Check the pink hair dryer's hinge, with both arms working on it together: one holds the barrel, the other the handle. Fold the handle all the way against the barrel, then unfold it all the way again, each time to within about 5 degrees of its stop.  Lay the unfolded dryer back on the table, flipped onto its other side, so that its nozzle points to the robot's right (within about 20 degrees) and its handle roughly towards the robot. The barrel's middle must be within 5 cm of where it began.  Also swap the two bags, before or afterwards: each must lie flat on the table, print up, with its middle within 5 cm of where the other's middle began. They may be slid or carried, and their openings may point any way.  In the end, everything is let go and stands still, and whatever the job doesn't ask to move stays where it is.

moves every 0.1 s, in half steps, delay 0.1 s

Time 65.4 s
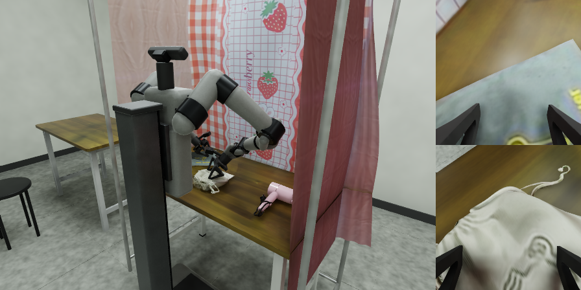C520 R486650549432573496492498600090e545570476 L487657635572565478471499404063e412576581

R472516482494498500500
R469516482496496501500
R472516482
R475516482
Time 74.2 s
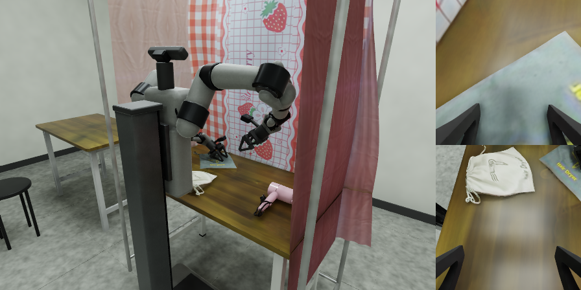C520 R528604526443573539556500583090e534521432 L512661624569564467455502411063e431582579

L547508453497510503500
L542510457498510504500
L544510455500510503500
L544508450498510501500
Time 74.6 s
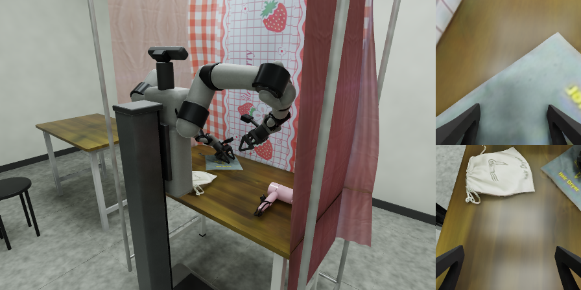C520 R528604526443573539556500583090e534521432 L522661616566564461448502414063e437583577

L535508455498510501500
L537510453500510503500
L541510450500510503500
L537510448500510503500
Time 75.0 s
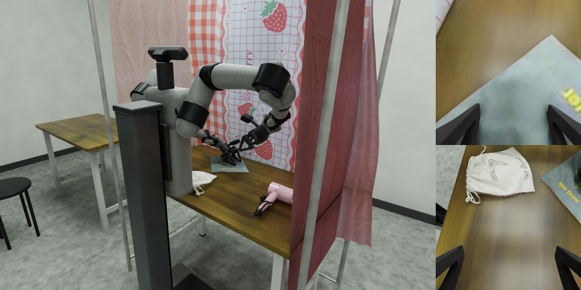C520 R528604526443573539556500583090e534521432 L531661607564564457442502418063e442584576

L537512448498510501500
L534512448498508501500
L530510446497508503500e511512488
L514510467
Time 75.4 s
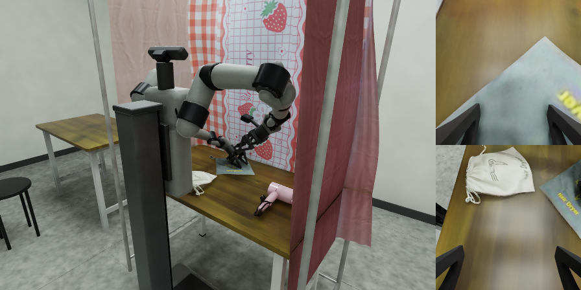C520 R528604526443573539556500583090e534521432 L539661598561564452437502422063e446584573

L510512471500504503500
L512510471
L513512466500506503500
L511510473
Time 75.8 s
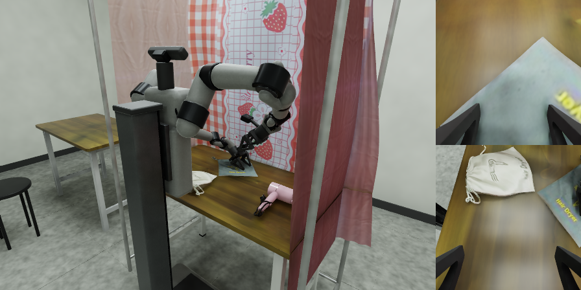C520 R528604526443573539556500583090e534521432 L542661592559564450435502424063e447586572

L506512479
L504512483500502503500
L505510481
L503512482
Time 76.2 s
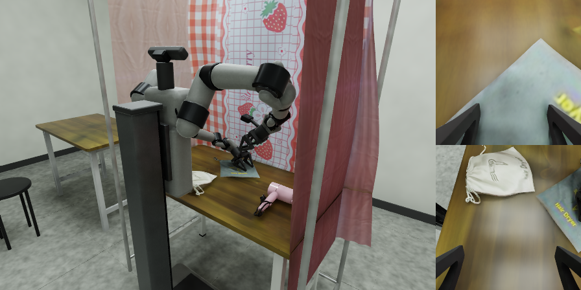C520 R528604526443573539556500583090e534521432 L545661589558564449433502426063e448586571

L500510487
L501510489500500503500
L500512487
L498510491
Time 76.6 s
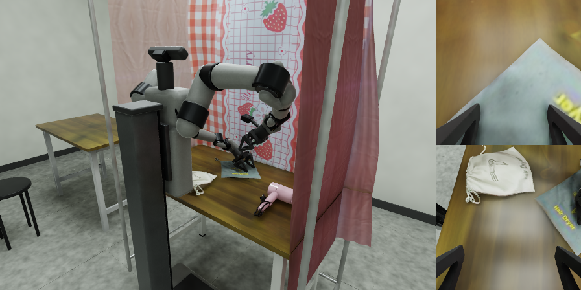C520 R528604526443573539556500583090e534521432 L546661586557564449432502427063e449586571

L496510495
L496510495
L495510497
L495510497
L500500500500500500500
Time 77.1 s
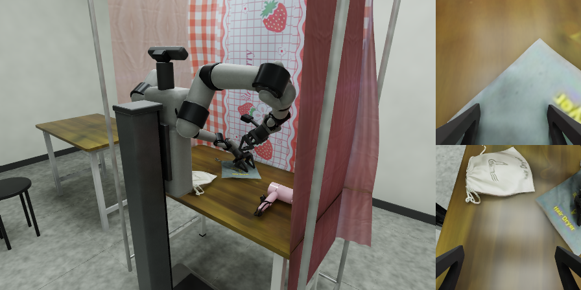C520 R528604526443573539556500583090e534521432 L546661586557564449432502427063e449586571

L500500500
hold
L497502503
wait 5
L503504495
L508508488
L513508478501504502500
L517508467
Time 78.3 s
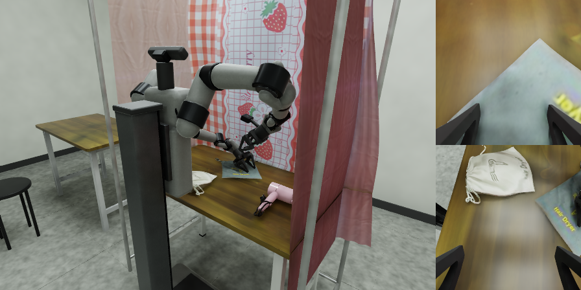C520 R528604526443573539556500583090e534521432 L547661585557564449432502427063e450586570

L524506457498506501500
L527508448498506501500
L529508444500506503500
L529508444500506503500
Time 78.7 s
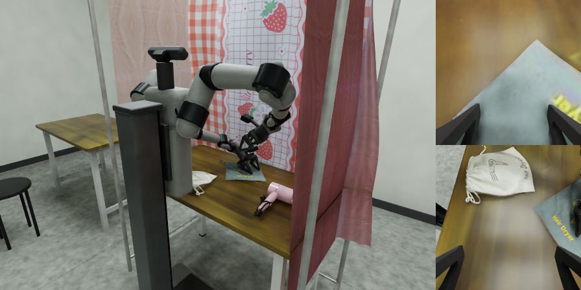C520 R528604526443573539556500583090e534521432 L552661578556564446429503430063e453586568

L524508454500506503500
L519508460
L506488479
L499470490
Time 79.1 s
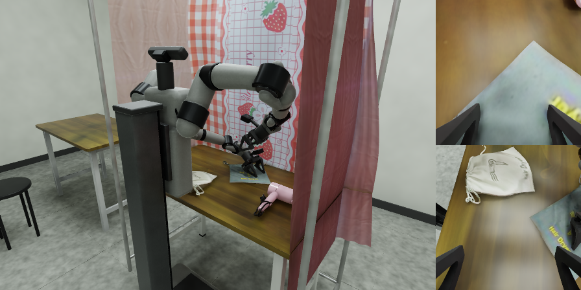C520 R528604526443573539556500583090e534521432 L557661569553564444427502432063e456586566

L487444503503502500500
L483420514
L464434504506506498527
L444464495506510500527
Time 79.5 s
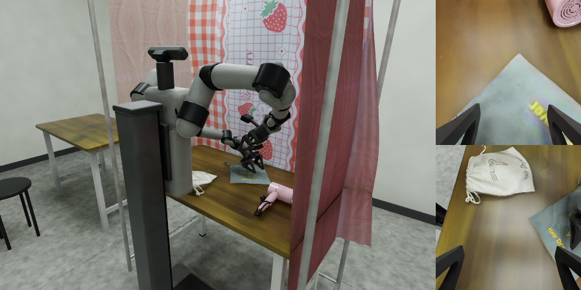C520 R528604526443573539556500583090e534521432 L554651566551564443425501434069e447585571

L433486489504510505515
L430486488504508505500
L436476486506510500500
L436476486506510500500
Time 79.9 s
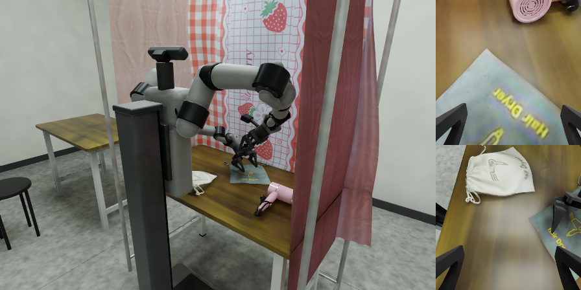C520 R528604526443573539556500583090e534521432 L540648561545567440420501441089e434582577

L434478487505510503500e440478516
L433480483505510503500e442476515
L432480479504510502500
L428488480505512503500
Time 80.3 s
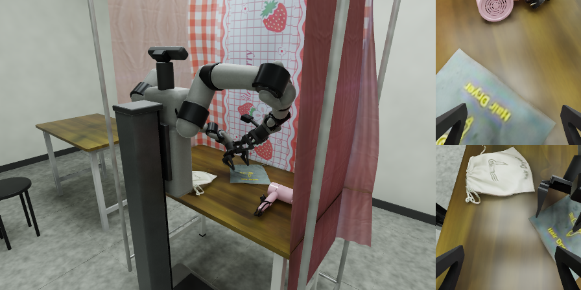C520 R528604526443573539556500583090e534521432 L527644557539569439415502447089e423578580

L431484483504510502500
L436480483506510500500
L436484480506512500500
L435490479504512502500
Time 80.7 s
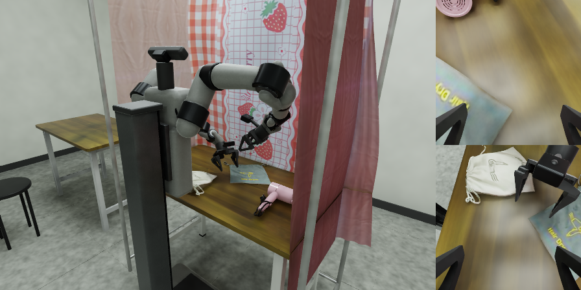C520 R528604526443573539556500583090e534521432 L513644552532572438411500454089e413572581

L434492480506512500500
L434492480506512500500
L434492480506512500500
L435492482506512500500
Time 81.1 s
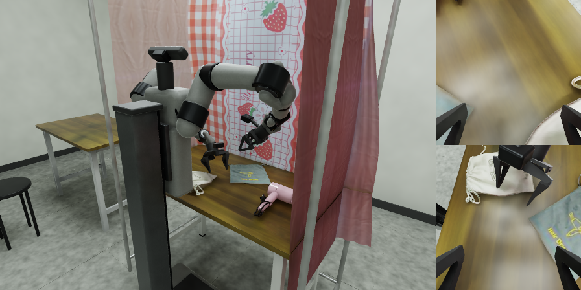C520 R528604526443573539556500583090e534521432 L498643546525573437407499462089e405565581

L434492480506512500500
L435490482506510500500
L436490480506510500500
L440498482506510500500
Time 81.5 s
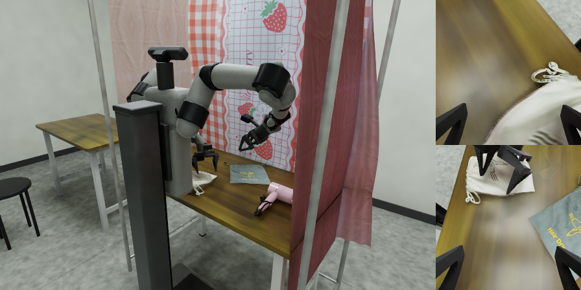C520 R528604526443573539556500583090e534521432 L484643541519575437405499470089e398559580

L450504484506510500500
L461506488504508499500
L471502488502506499500
L479500491502504499500
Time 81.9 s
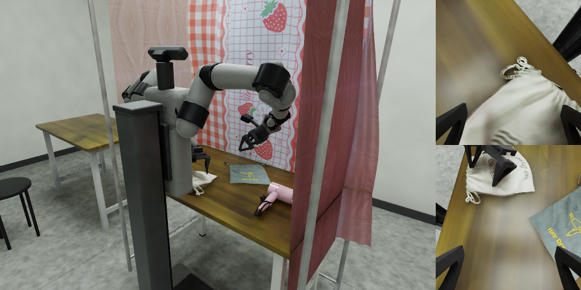C520 R528604526443573539556500583090e534521432 L474645538514578438403498476089e393555578

L485502492
L489504493502504499500
L491504492
L492502494
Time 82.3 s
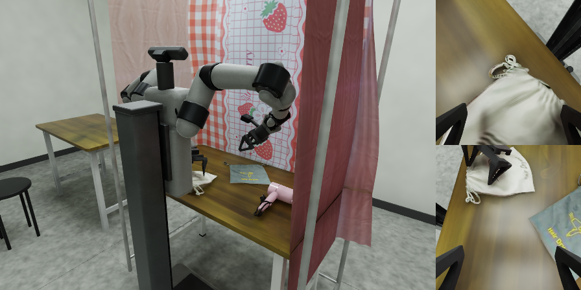C520 R528604526443573539556500583090e534521432 L470647537512578439402498478089e392554578

L493502495
L493504498
L493504495502502499500
L492504496
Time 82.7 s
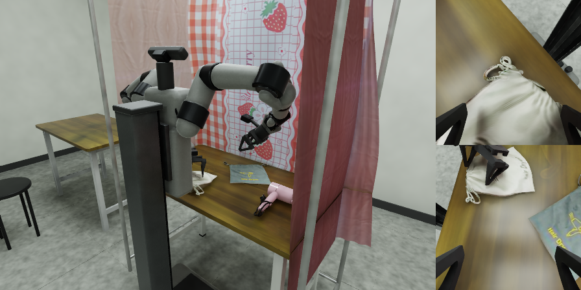C520 R528604526443573539556500583090e534521432 L469648536512578439402499479089e392554577

hold
hold
L501496502
L501496502
L501496502
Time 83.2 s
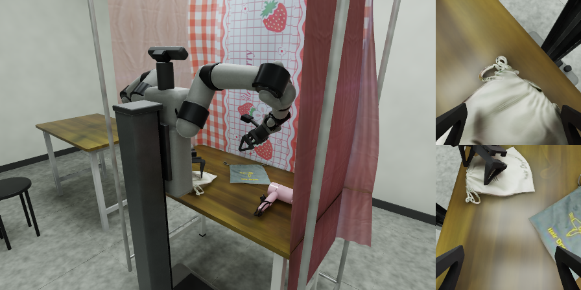C520 R528604526443573539556500583090e534521432 L468649535511578439402498480089e391555577

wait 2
L501504502
L501508504
L501510502
L501512504
L503512500
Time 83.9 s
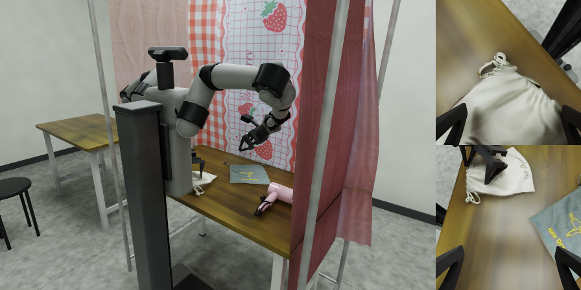C520 R528604526443573539556500583090e534521432 L467650536511579439402498479089e391555577

L503512500
L506512500
L507514502
L504512502
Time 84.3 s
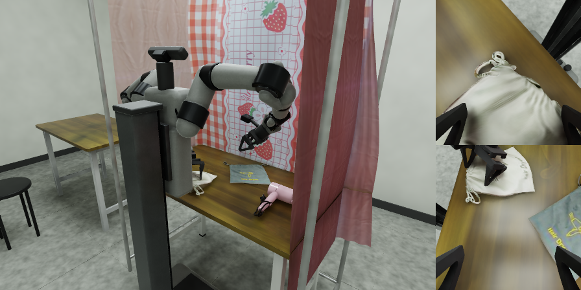C520 R528604526443573539556500583090e534521432 L467652536511578439402498480089e392556577

L500500500
L500500500
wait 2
L502504506
L503506510
L507504515500498500500
L509506526
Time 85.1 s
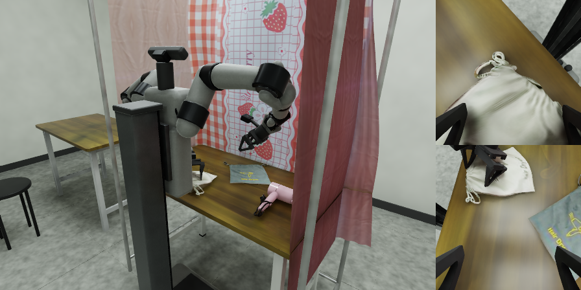C520 R528604526443573539556500583090e534521432 L467652536512578438402499480089e392556577

L512504542501494502500
L514504551501492502500
L513506559503490503500
L514506564503490503500
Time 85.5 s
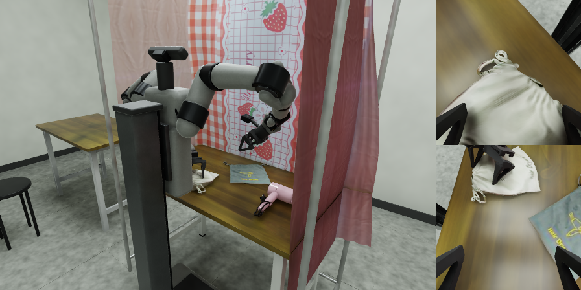C520 R528604526443573539556500583090e534521432 L470652542514577438403499476089e393557578

L514506567504492502500
L514506569504492502500
L513506568503490503500
L513506568503490503500
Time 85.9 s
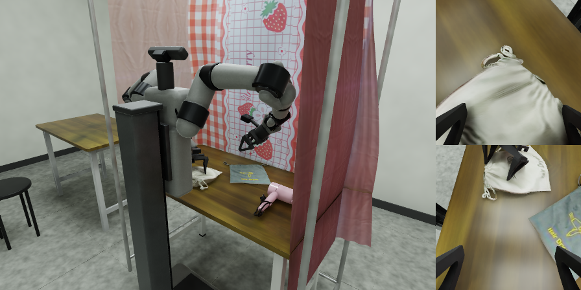C520 R528604526443573539556500583090e534521432 L472652553517577439404499472089e394557579

L511506566501490502500
L511506566501490502500
L510506565501492502500
L511504559501492502500
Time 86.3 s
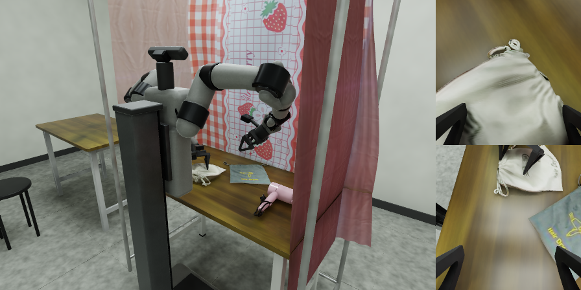C520 R528604526443573539556500583090e534521432 L475652565521578441406499466089e395558580

L509504558501490502500
L508506556500492503500
L508506559500492503500
L506506557498492501500
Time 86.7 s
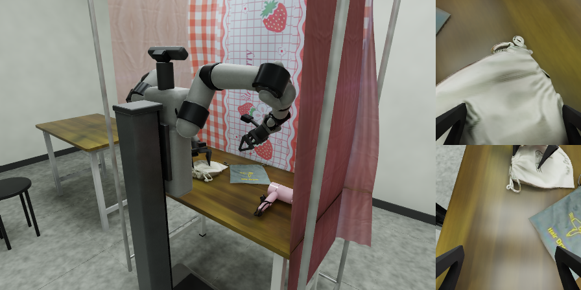C520 R528604526443573539556500583090e534521432 L477652577524578443408500461089e398559581

L504508554497492503500
L503508553497490503500
L504506551498490501500
L503506550498492501500
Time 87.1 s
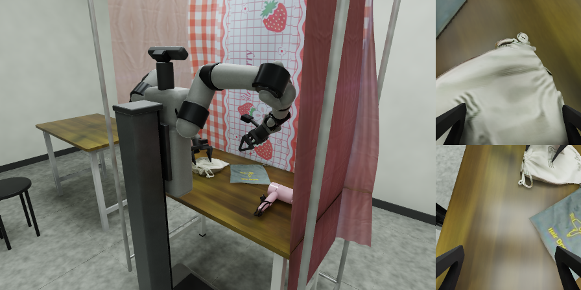C520 R528604526443573539556500583090e534521432 L479652589527578444410500456089e400562582

L502508530
L502508524497496503500
L501506523
L500508528497494503500
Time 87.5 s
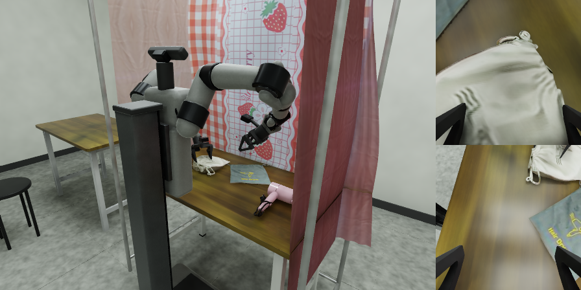C520 R528604526443573539556500583090e534521432 L480652597529578445411500454089e403564582

L498508520497494503500
L498510513
L496510511
L498510513498496501500
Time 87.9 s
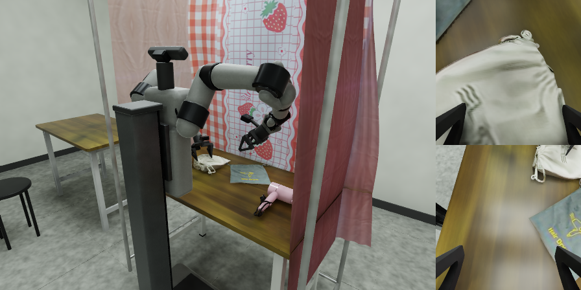C520 R528604526443573539556500583090e534521432 L480652601530578445412500452089e405566582

L496510508
L495512510
L496512511
L495512510498498504500
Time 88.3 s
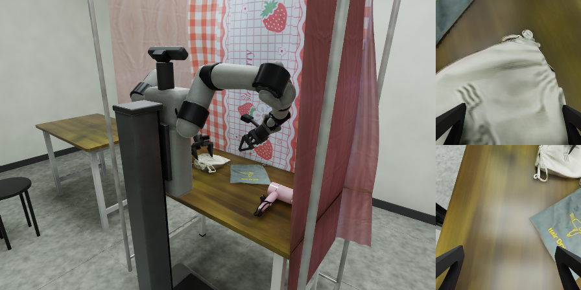C520 R528604526443573539556500583090e534521432 L481652604531578446413501451089e406567583

L494512502
L493512498
L493512498
L493510498
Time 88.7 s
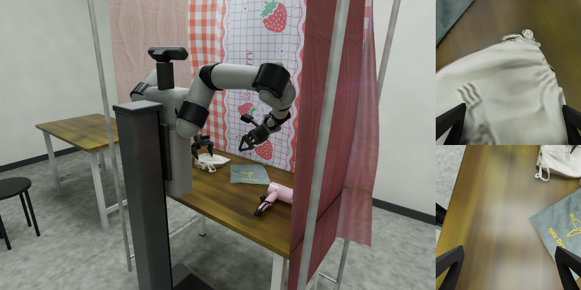C520 R528604526443573539556500583090e534521432 L481652605531578446413501451089e407567583

L493510498
L493510498
L493510498
L493510498
L493510498
L490512503
L488512510498496504500
L481514518498496504500
L477512525498496504500
L467512533498494504500
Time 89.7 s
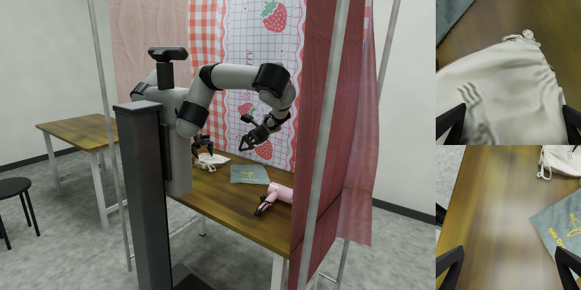C520 R528604526443573539556500583090e534521432 L480652608532578446413501450089e408568583

L464512538498494504500
L463514539498494504500
L464514538498494504500
L469514529498496504500
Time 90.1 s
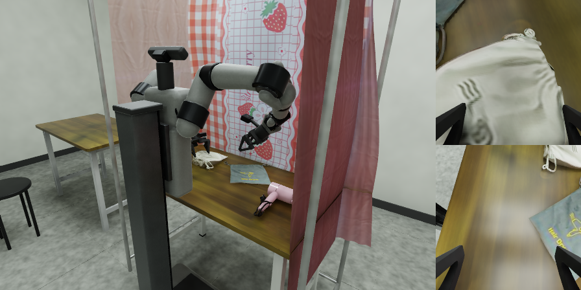C520 R528604526443573539556500583090e534521432 L475651618535578448416502446090e410570583

L474516519497498505500
L483498504497498505500
L489478493
L486446478
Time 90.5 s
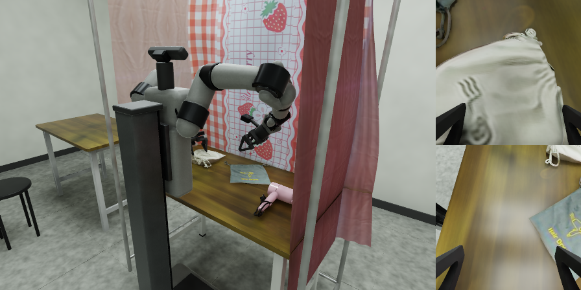C520 R528604526443573539556500583090e534521432 L472651622535578449417500444090e411569583

L490420469
L488408452
L487406441
L485428445
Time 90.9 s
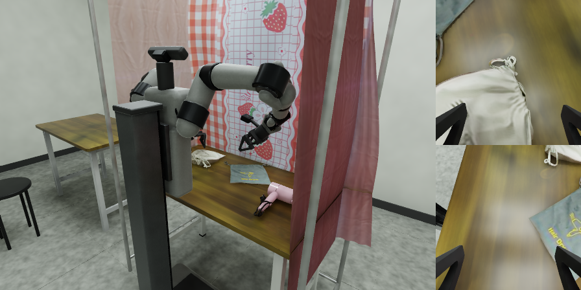C520 R528604526443573539556500583090e534521432 L470638611533578447417498445090e399556582

L488448461
L497470481
L502486493
L507492499
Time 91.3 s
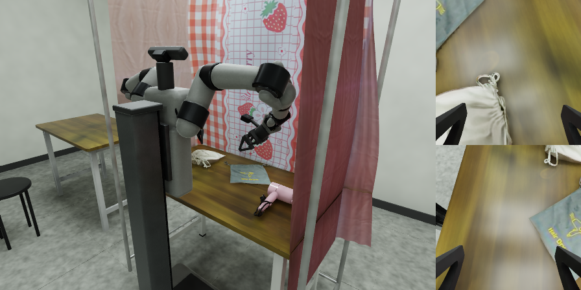C520 R528604526443573539556500583090e534521432 L467630604532579448417498445090e392545580

L509492498
L509492498
L509492498
L507494499
L504496499
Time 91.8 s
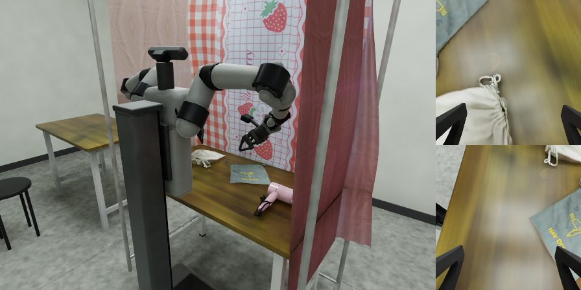C520 R528604526443573539556500583090e534521432 L467630604533579448417498444090e392545580

hold
hold
hold
hold
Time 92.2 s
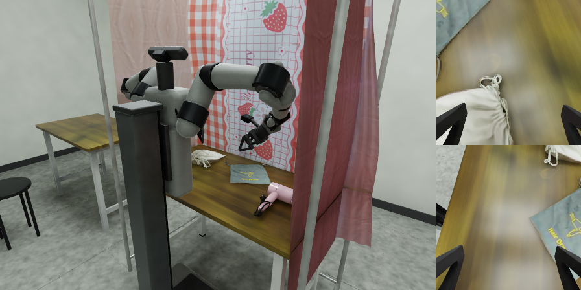C520 R528604526443573539556500583090e534521432 L468629604533579448417498444090e392545580

hold
hold
hold
hold
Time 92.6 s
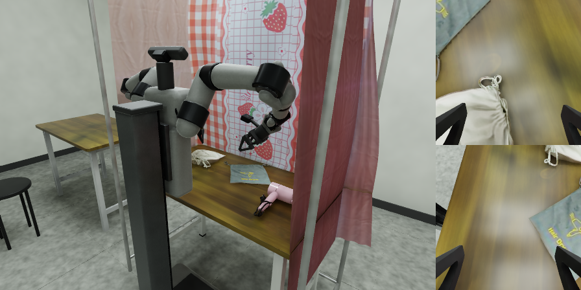C520 R528604526443573539556500583090e534521432 L468629604533579448417498444090e392545580

hold
hold
hold
hold
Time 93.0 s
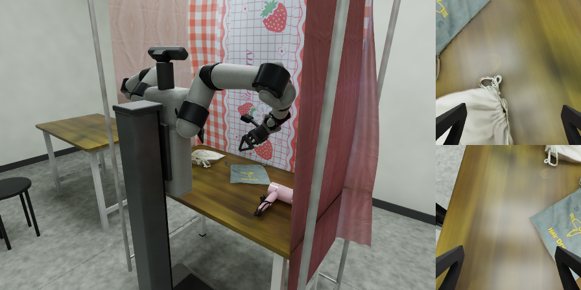C520 R528604526443573539556500583090e534521432 L468629604533579448417498444090e392545580

done
